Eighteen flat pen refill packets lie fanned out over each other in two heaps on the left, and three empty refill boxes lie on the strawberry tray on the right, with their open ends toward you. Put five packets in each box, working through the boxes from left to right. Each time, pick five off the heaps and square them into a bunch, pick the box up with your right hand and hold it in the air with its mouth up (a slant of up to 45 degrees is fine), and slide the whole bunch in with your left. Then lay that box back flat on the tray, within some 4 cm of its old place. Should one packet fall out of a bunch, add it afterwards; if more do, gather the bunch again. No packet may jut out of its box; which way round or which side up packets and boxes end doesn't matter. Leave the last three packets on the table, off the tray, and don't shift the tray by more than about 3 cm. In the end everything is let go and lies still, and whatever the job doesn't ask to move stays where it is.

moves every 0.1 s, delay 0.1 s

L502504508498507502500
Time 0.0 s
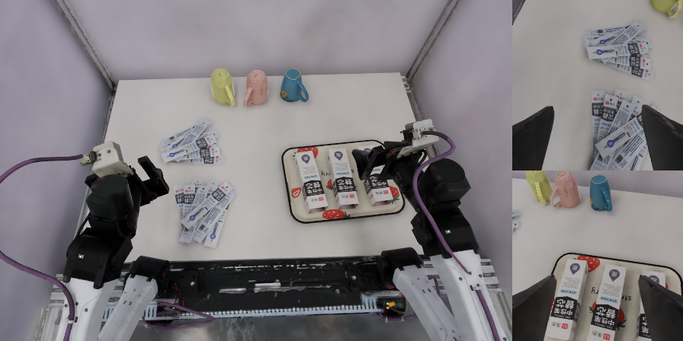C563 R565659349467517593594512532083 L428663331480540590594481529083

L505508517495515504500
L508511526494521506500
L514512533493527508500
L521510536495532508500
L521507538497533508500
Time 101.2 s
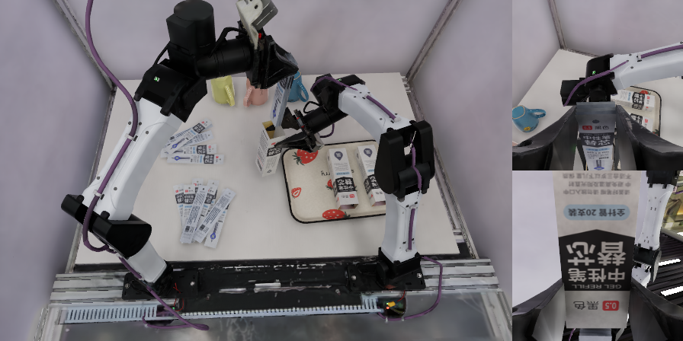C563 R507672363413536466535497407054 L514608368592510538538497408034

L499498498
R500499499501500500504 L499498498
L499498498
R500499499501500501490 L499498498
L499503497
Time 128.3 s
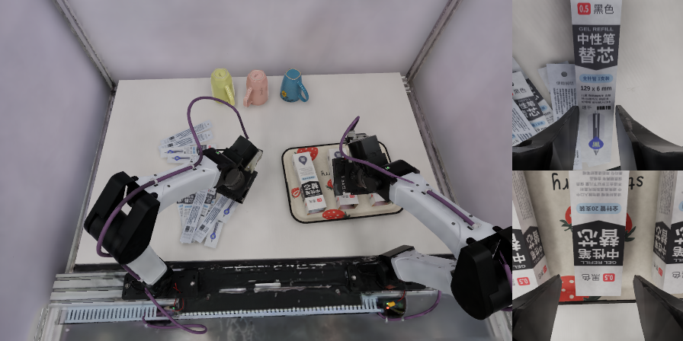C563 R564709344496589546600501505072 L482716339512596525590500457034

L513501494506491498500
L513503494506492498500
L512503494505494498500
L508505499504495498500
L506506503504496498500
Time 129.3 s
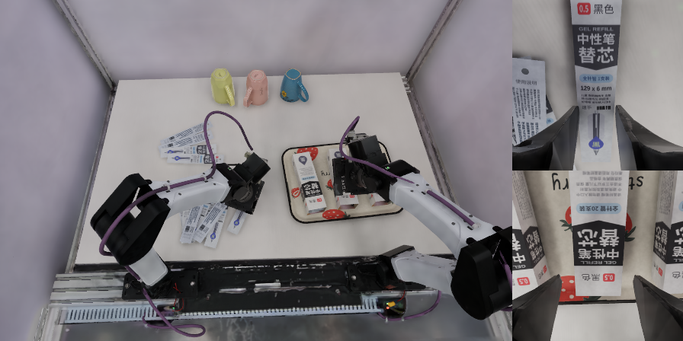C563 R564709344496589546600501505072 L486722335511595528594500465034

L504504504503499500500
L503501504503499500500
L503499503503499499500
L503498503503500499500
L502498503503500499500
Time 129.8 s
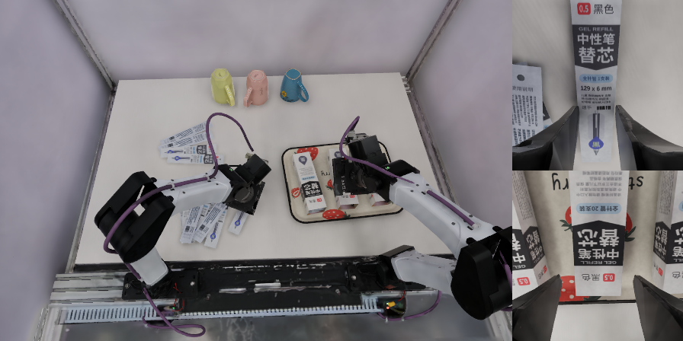C563 R564709344496589546600501505072 L487723336511595529594500465034

L501498502
L501498502
L501498501
L501497501
L501497501
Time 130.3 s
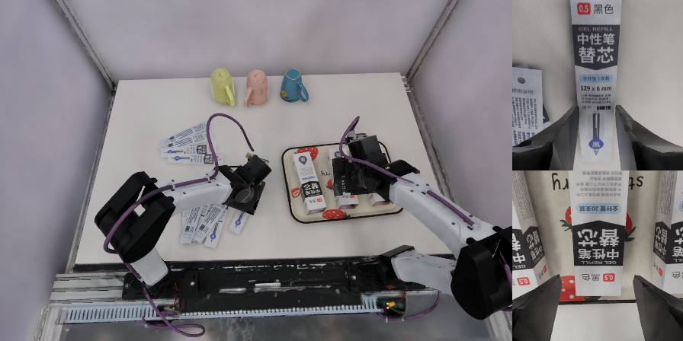C563 R564709344496589546600501505072 L487723336511595530594501465034

L500498500
L500498500
L500498500
L500498501
L501498501
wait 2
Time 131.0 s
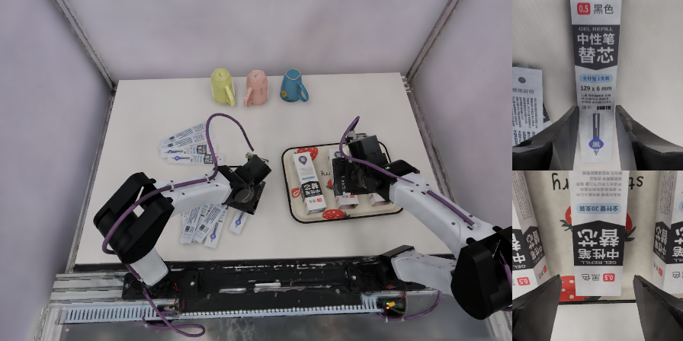C563 R564709344496589546600501505072 L487723336511594531594500465034

hold
L500500500500500500515
L500500500500500500515
L500500500500500500513
hold
hold
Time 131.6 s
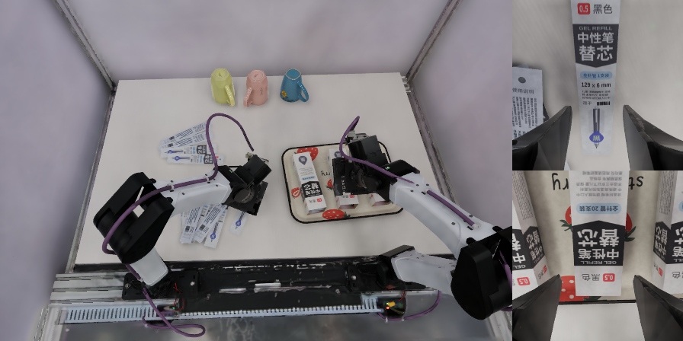C563 R564709344496589546600501505072 L487723336511594531594500465048

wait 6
L500481500
L500462500
L489458503500496501500
L478461507500492501500
L462479506499488504500
L450493506497486507500
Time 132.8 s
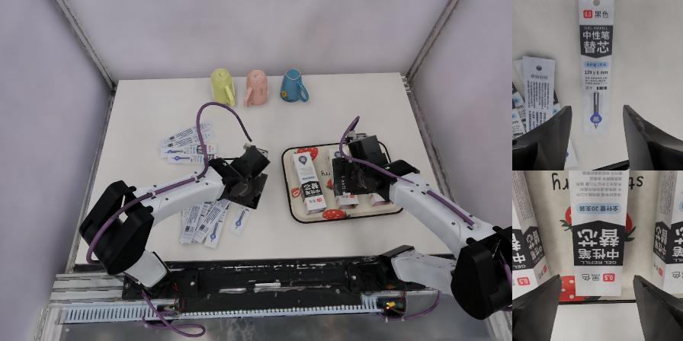C563 R564709344496589546600501505072 L485710338513593534595498469048

L447500507497486507500
L446504504496487507500
L445506504497487507500
L446507505497488506500
L447509505498489506500
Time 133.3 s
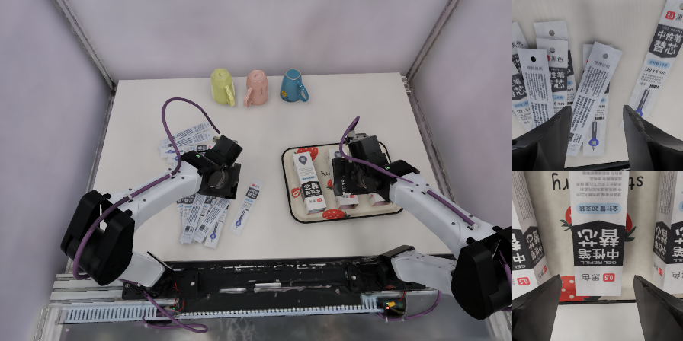C563 R564709344496589546600501505072 L467710342502594535599502489048

L450509505498490506500
L464508503498494505500
L470508504498496504500
L474508504499496503500
L473510505499495503500
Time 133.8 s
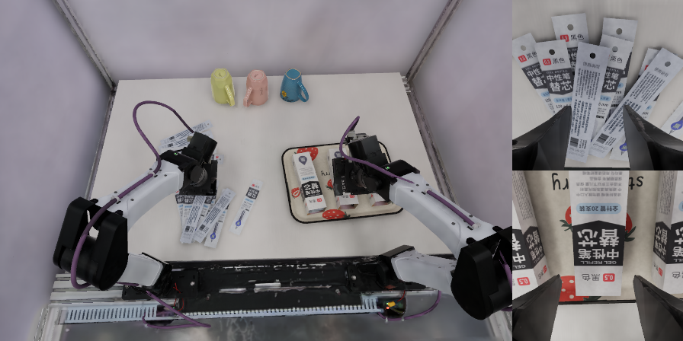C563 R564709344496589546600501505072 L453712343494594533600505502048

L479508504499497503500
L484509504500498502500
L487510503
L487512502499499502500
L488511502499499502500
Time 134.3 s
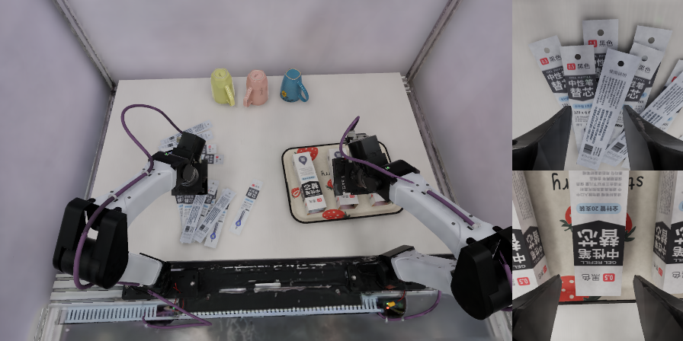C563 R564709344496589546600501505072 L447714344491594533600507507048

L490510503
L490512502499499502500
L489513501498499502500
L491512501498499502500
L493511500498500502500
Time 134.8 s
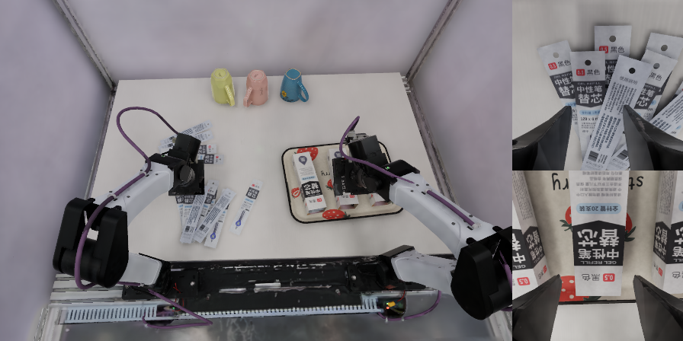C563 R564709344496589546600501505072 L444716345491593534599506509048

L495509499498500502500
L495509499497500502500
L495508499497500502500
L495508499497501502500
L496506499
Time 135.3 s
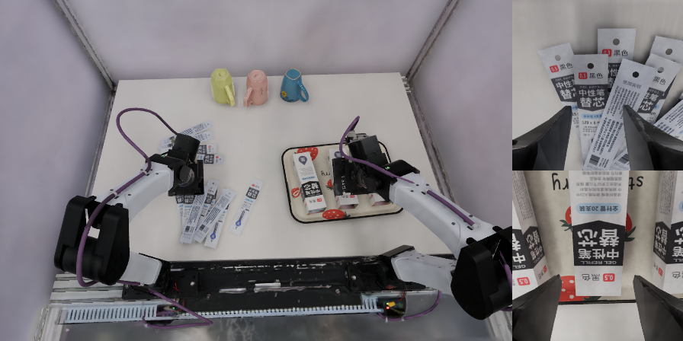C563 R564709344496589546600501505072 L444717345490594533599507509048

L497503499
L498501499
hold
hold
hold
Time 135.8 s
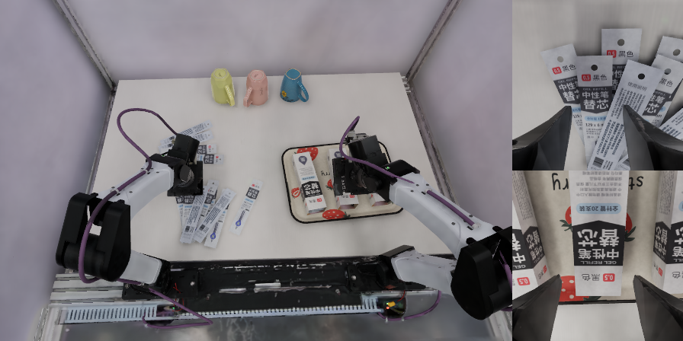C563 R564709344496589546600501505072 L443718345490594532599508508048

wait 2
L501490495500504498500
L502480492500508496500
L506475479499512493500
L509474469499514491500
L510481470498512493500
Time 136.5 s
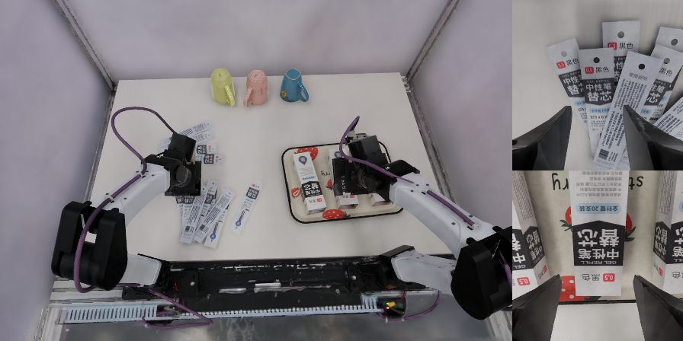C563 R564709344496589546600501505072 L443712343494593536600505502048

L510495466496512494500
L510504468494511494500
L510508467494511494500
L511504473496510494500
L511503481498509494500
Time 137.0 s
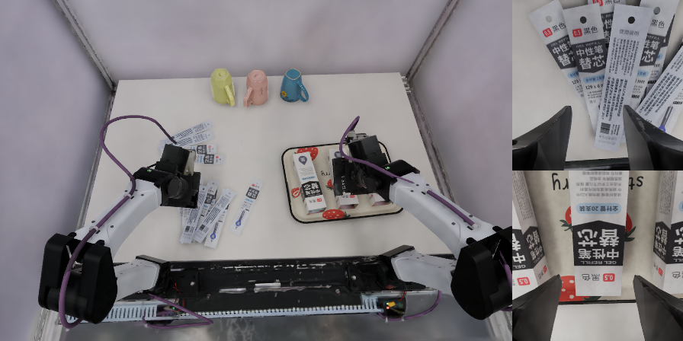C563 R564709344496589546600501505072 L444713333502594533600501492048

L511504486498508494500
L510507489498508495500
L510506492499507495500
L510505495501507494500
L510504497502507494500
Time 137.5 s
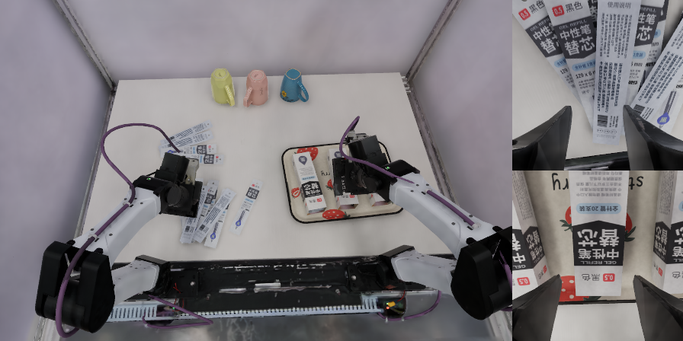C563 R564709344496589546600501505072 L444716329506595530599498486048

L510502499502506494500
L510499501502505495500
L509497502502503495500
L509497502502503496500
L508497501501502496500
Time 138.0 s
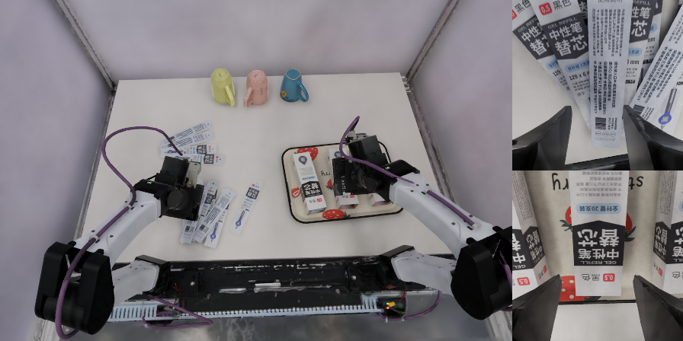C563 R564709344496589546600501505072 L445718328509595530598497483048

L508497501501502496500
L506497501501502496500
L505497501501501497500
L503498501
hold
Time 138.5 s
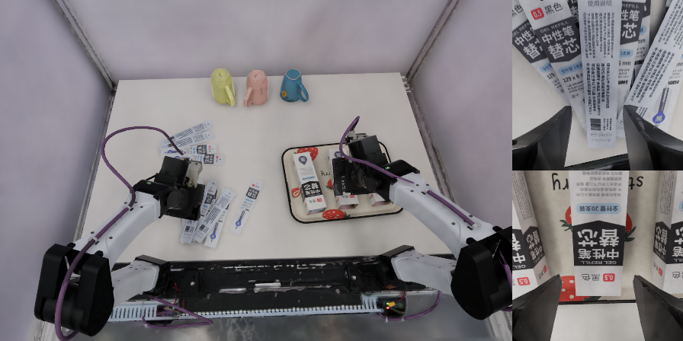C563 R564709344496589546600501505072 L447717329513594531598493481048

hold
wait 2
L500504500
L501507500500501500500
L502510499
L501510498
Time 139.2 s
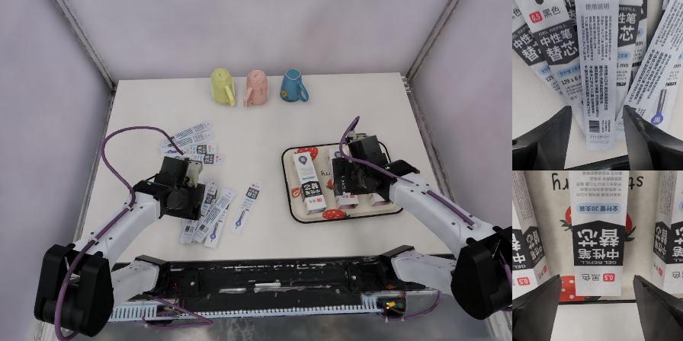C563 R564709344496589546600501505072 L447718329513594532598493481048

L501511498
L501510499
L501510499
L501509499
L501507500
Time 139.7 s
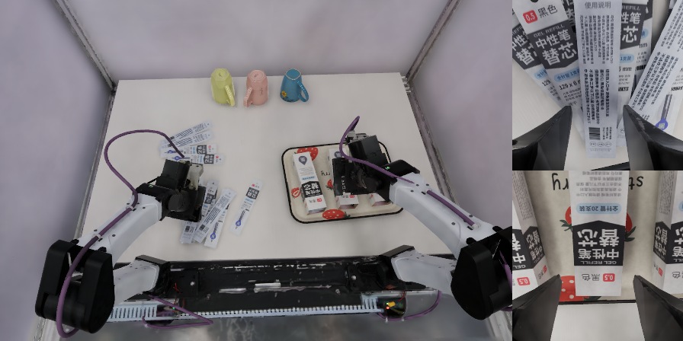C563 R564709344496589546600501505072 L447721329513594532598493481048

L501505499
L501504499
L501503498
L501503497
L500504497
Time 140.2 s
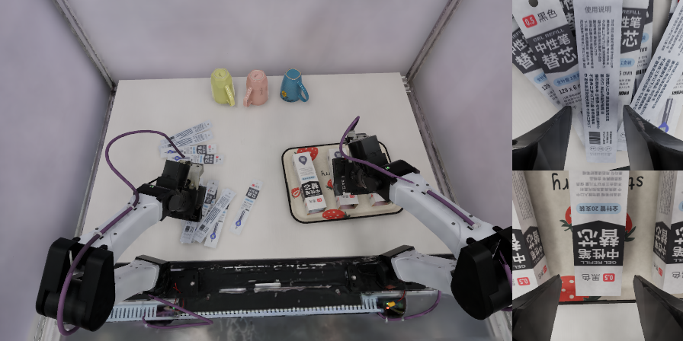C563 R564709344496589546600501505072 L447721329513594532598493481048

L500503497
L500502498
hold
hold
L500500500500500500480
